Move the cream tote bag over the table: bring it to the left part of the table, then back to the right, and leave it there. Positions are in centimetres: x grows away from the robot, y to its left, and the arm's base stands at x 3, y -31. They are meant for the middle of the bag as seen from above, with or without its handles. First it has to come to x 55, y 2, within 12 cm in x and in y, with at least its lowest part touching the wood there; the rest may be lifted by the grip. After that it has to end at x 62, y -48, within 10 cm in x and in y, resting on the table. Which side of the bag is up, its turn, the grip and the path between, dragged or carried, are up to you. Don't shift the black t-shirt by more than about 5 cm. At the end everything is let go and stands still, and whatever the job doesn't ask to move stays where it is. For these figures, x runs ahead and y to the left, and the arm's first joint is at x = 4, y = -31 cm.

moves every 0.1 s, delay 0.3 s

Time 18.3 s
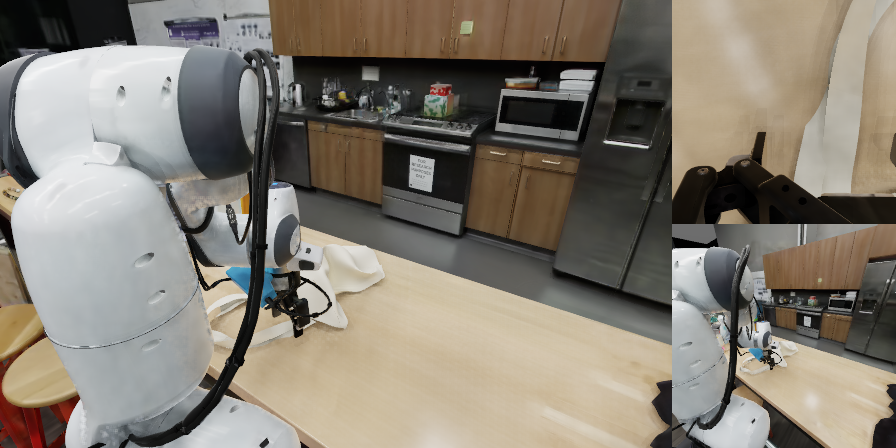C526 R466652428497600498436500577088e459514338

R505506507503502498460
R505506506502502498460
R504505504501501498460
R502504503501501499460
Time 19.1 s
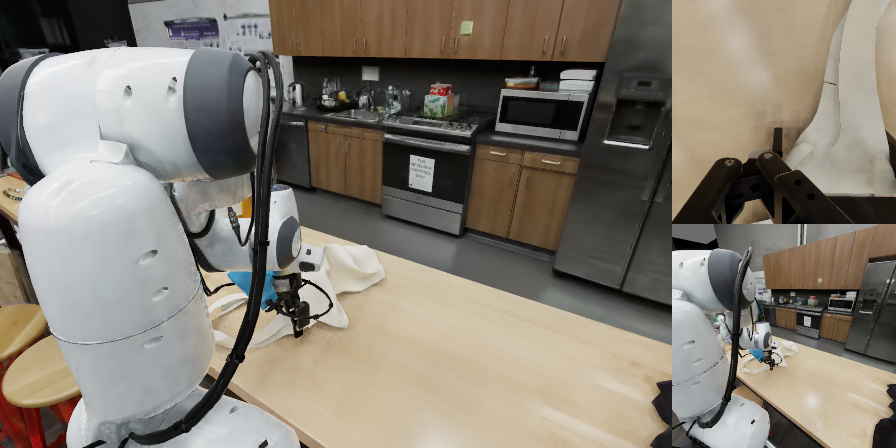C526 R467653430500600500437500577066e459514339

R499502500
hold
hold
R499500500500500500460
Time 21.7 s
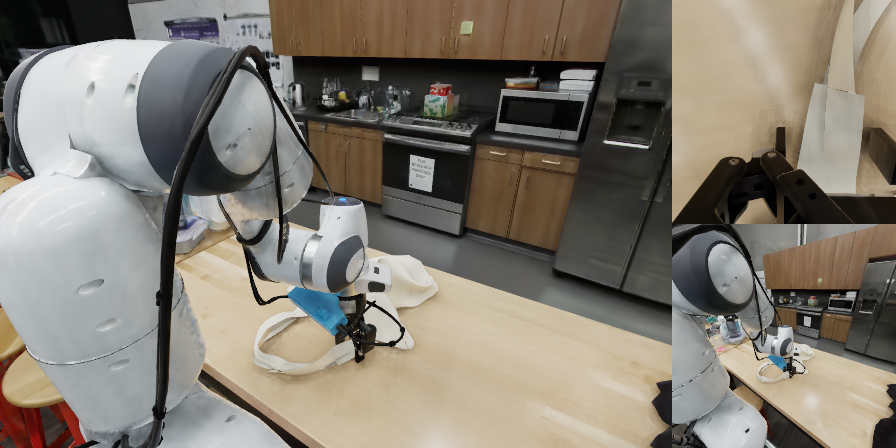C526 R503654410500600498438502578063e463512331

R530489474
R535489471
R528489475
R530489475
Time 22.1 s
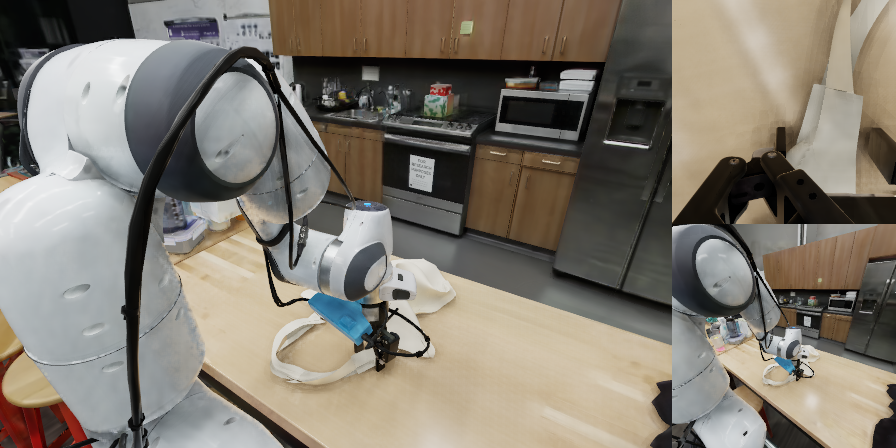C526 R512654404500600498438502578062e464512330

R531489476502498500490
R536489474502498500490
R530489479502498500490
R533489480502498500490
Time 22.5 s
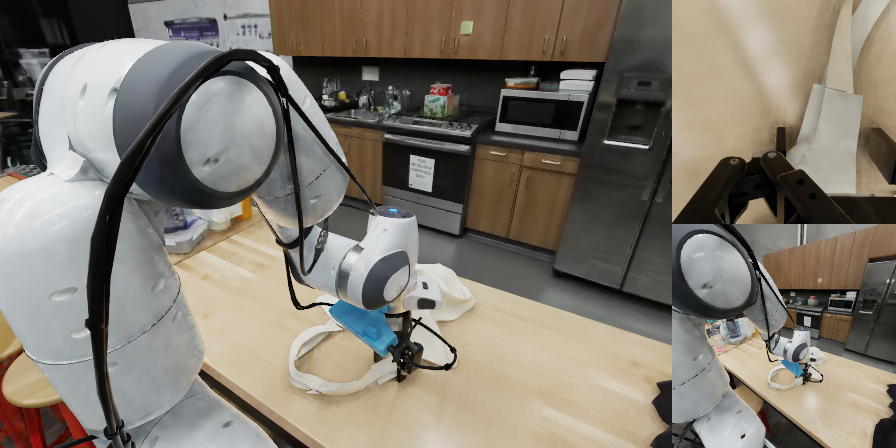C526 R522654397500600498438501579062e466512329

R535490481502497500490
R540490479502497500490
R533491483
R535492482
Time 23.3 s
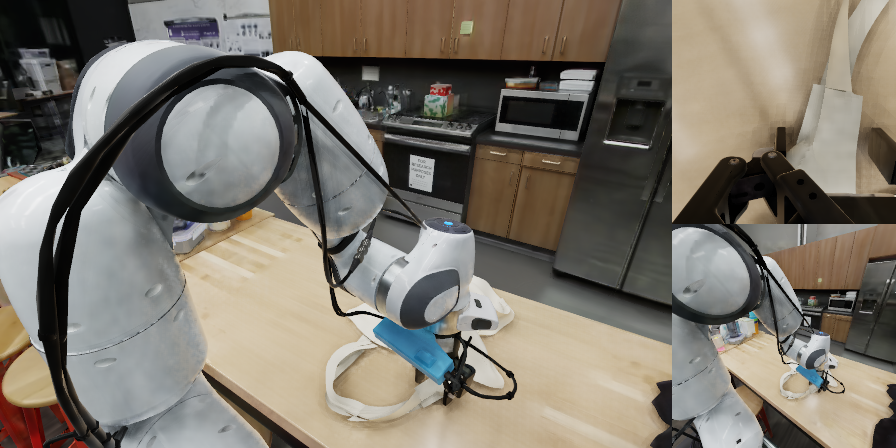C526 R541653384500600499438501579062e470513328

R524491490
R520491492
R517491494
R514491495
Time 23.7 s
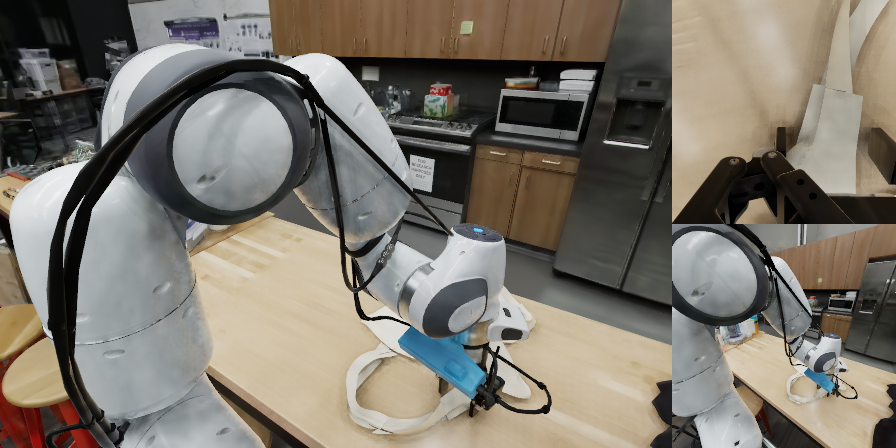C526 R550653378501600498438502578062e474514330

R512491496502499502490
R510491497502499502490
R509492497502499502490
R509492497502499502490
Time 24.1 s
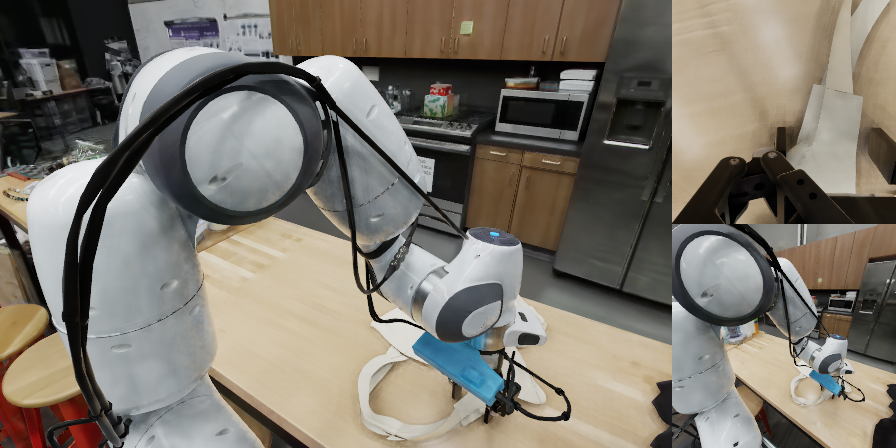C526 R555654375501600498437503578062e476514331

R508492496502499502490
R506492497502499503490
R503492499503499503490
R501492500503499503490
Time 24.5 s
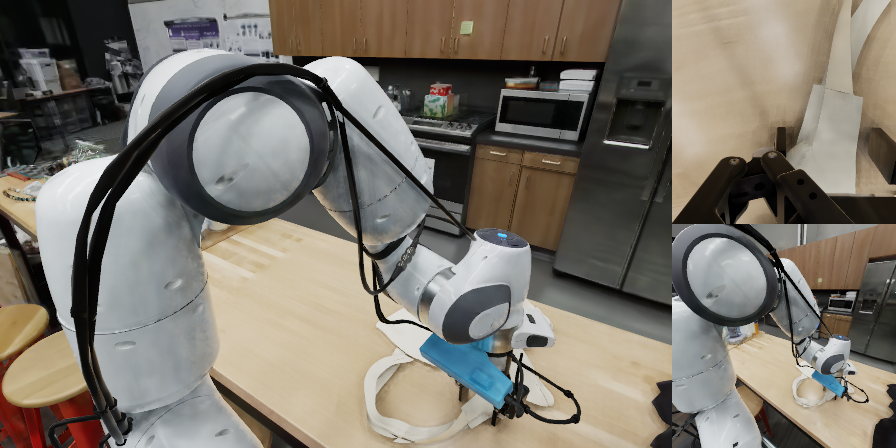C526 R558654374502600498437503578062e477515331

R500492500502499502490
R500492500502499502490
R500492500502499502490
R500492501502499502490
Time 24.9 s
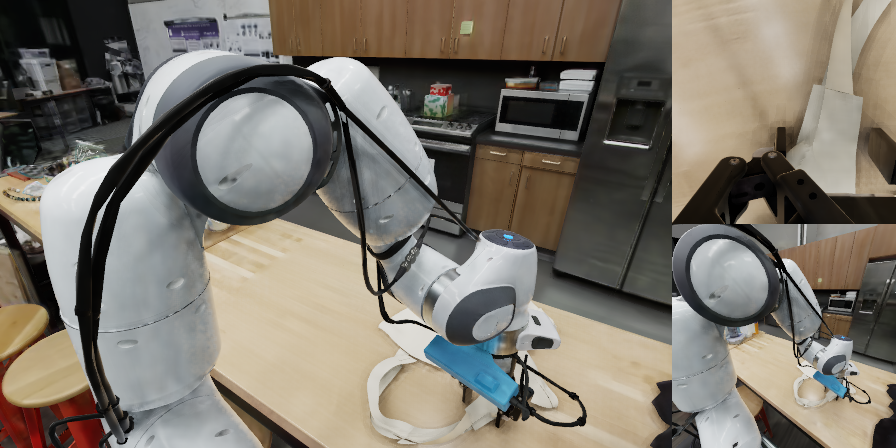C526 R559654373502600498437503578062e478515332

R500493502
R499494503
R498495503
R497496503
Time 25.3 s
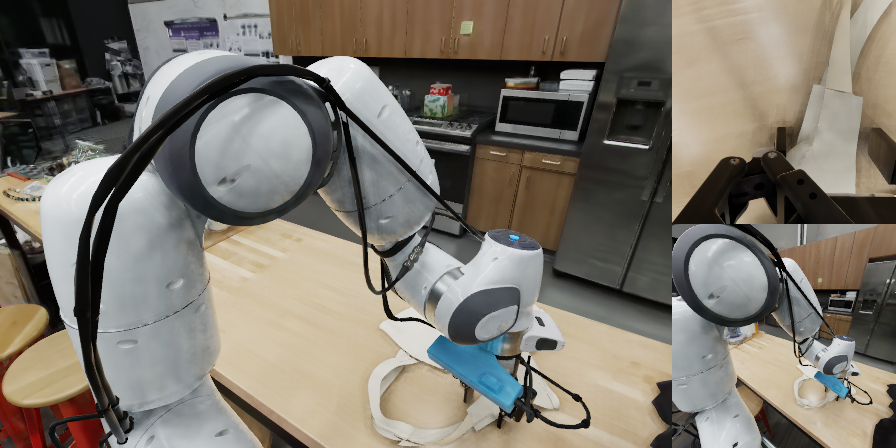C526 R559653373500600499437501578062e478515331

R497497502
R497498502
R497499500
R498500499
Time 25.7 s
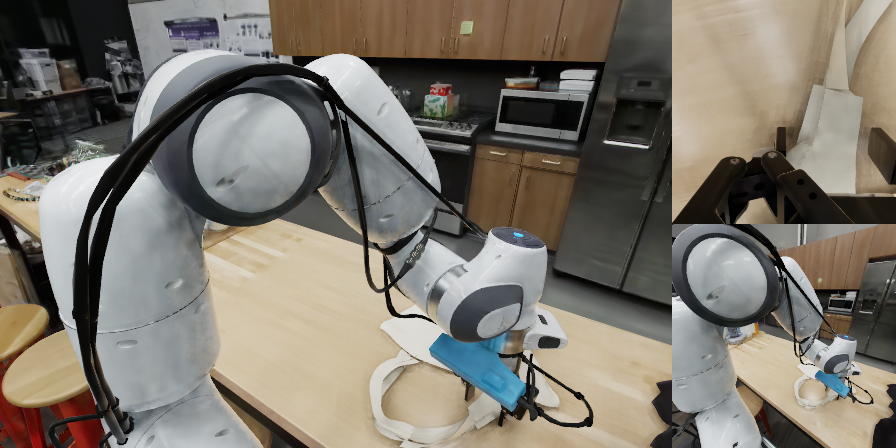C526 R560652373500600499437500577062e478515331

R498501499
R498501499
R498501499
R498501499
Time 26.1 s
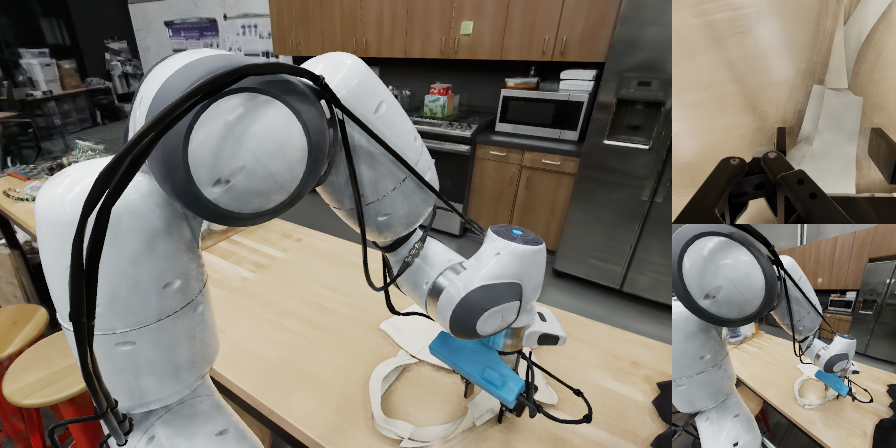C526 R559652374500600500436500577062e477515331

hold
hold
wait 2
R501500500500500500525
R501500500500500500525
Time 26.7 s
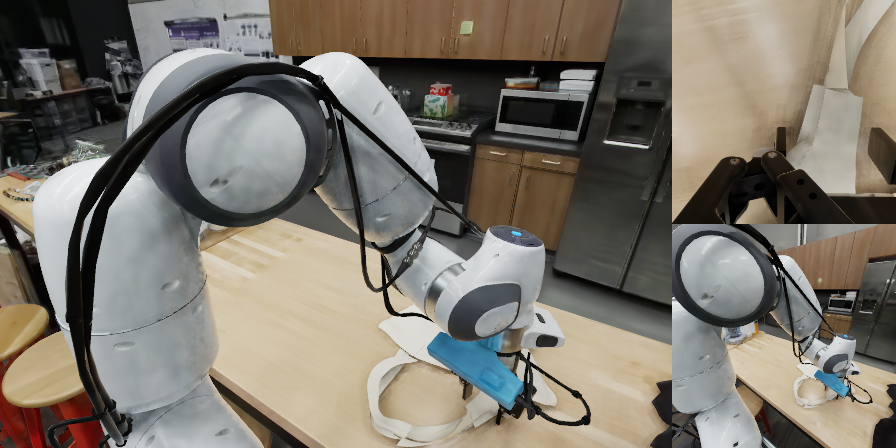C526 R559652373499600500436500577062e477514331

R501500500500500500525
R501500500500500500520
R501501500500500500511
hold
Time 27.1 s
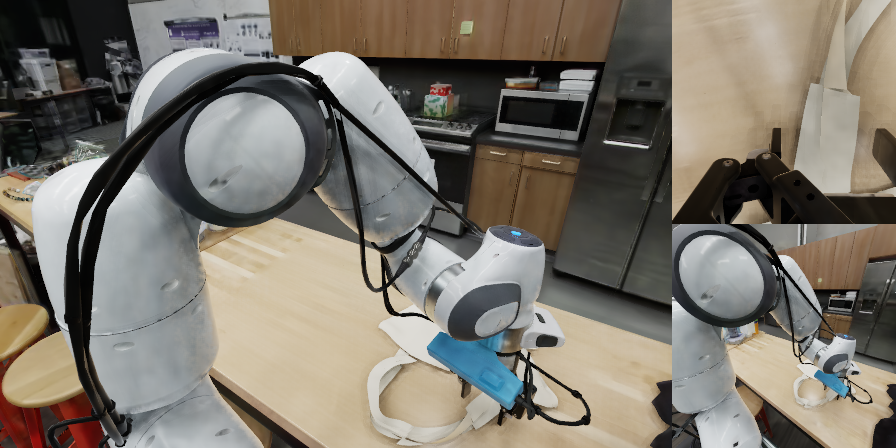C526 R559652373499600500437500577072e477514331

hold
hold
hold
hold
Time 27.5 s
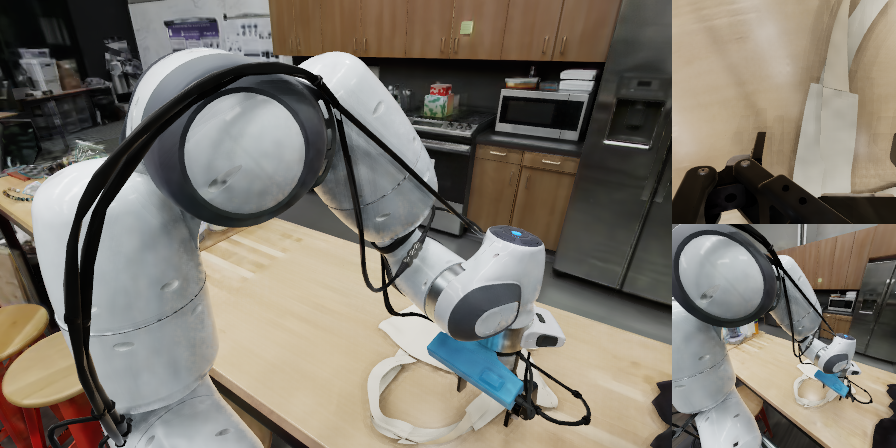C526 R559652373499600500437500577087e477514330

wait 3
R501491500
R501481500
R500462499
R499445498
R496428494
R493418490
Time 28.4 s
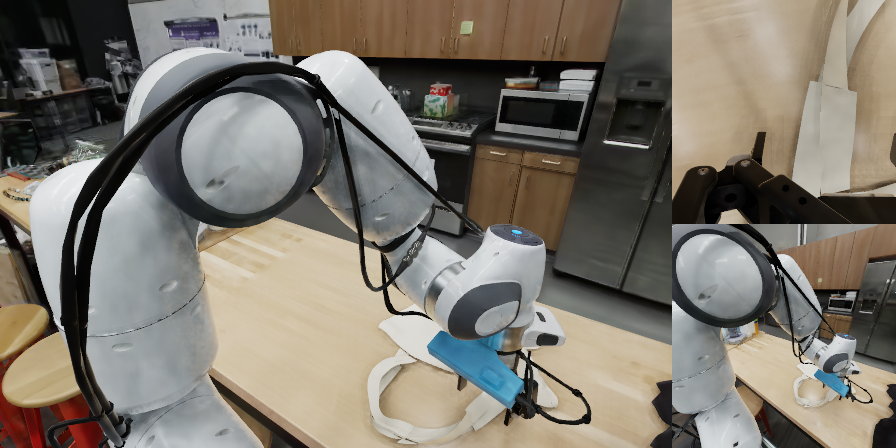C526 R559650374499600500437499577087e475514329

R489424486
R486433482498502499500
R489457483497502498500
R493477486497502498500
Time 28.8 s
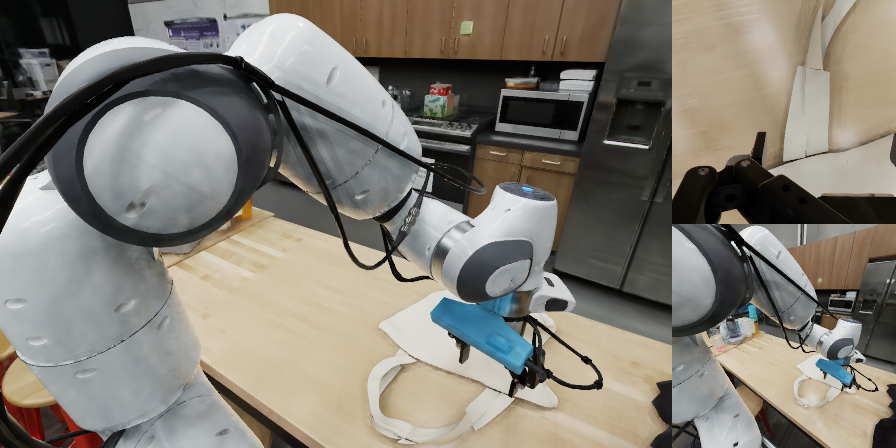C526 R558632374498600502435497576087e467512321

R497491489496503499500
R499500490495503500500
R500502490495502500500
R501501491495502499500
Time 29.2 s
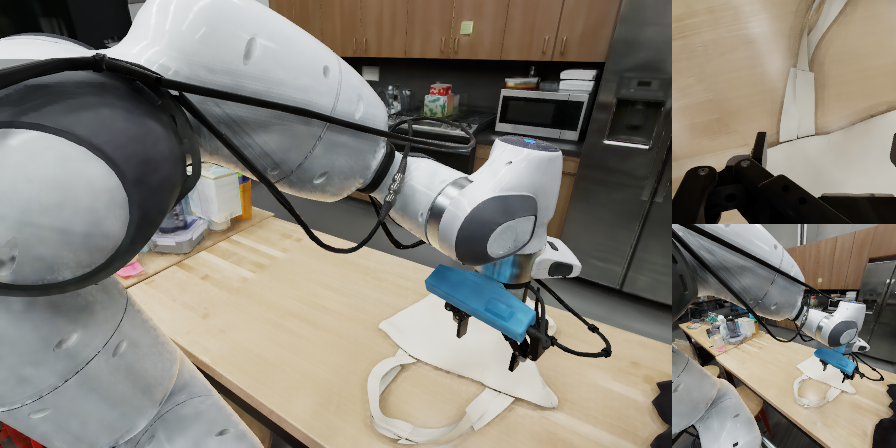C526 R555619372499600504435496576087e459512312

R501501493496502499500
R501500496
hold
hold
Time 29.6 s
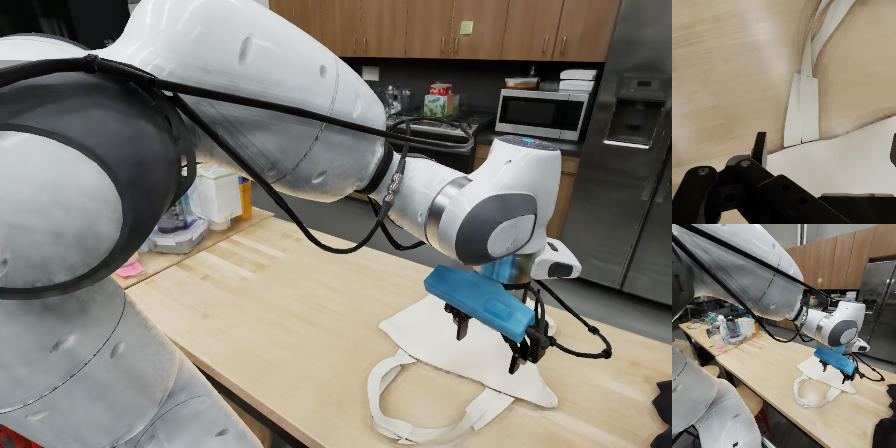C526 R555619371499600501436498577087e458512312

hold
hold
hold
hold
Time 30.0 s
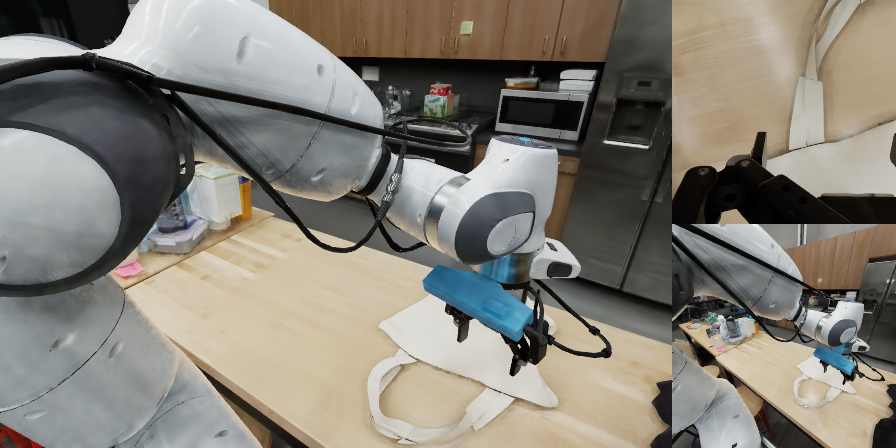C526 R555619370500600500437500578087e458512312

hold
hold
hold
hold
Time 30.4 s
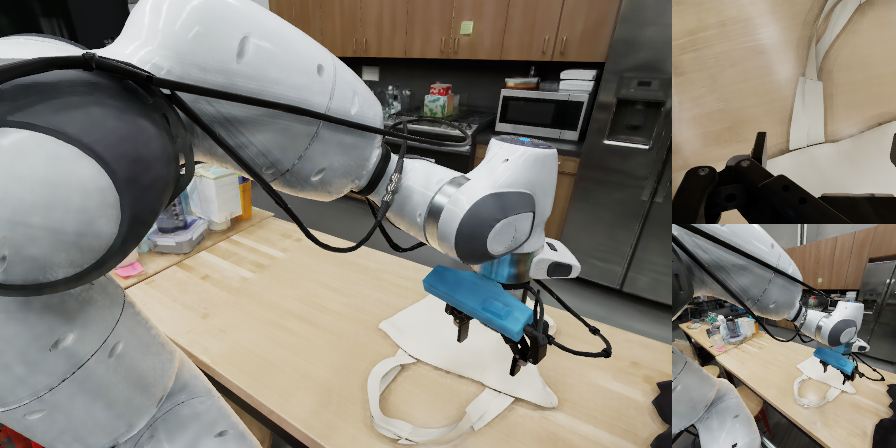C526 R555619370500600500437500578087e458512312

hold
hold
hold
hold
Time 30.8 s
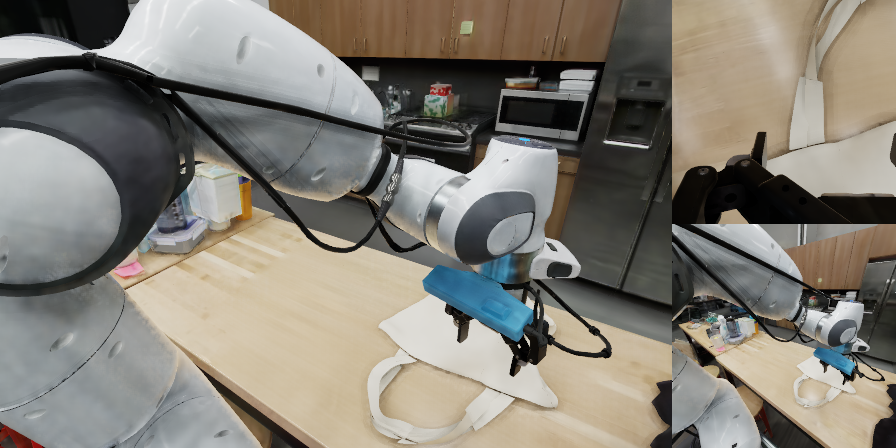C526 R555619370500600500437500578087e458512312

hold
hold
hold
hold
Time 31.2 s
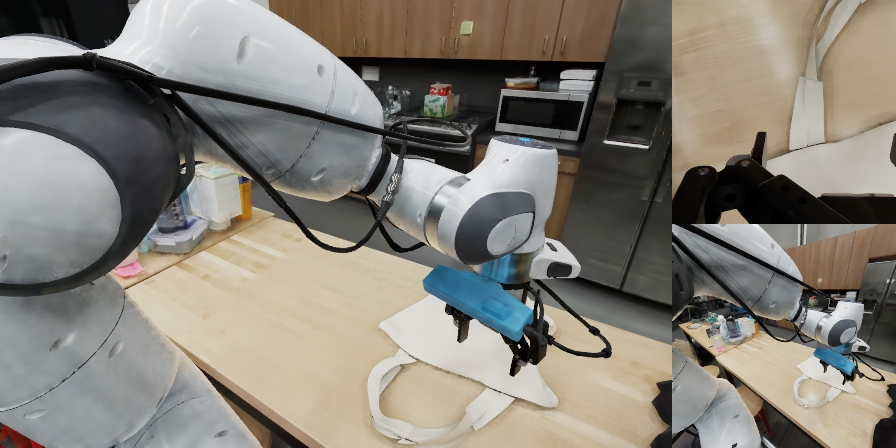C526 R555619370500600500437500578087e458512312

done
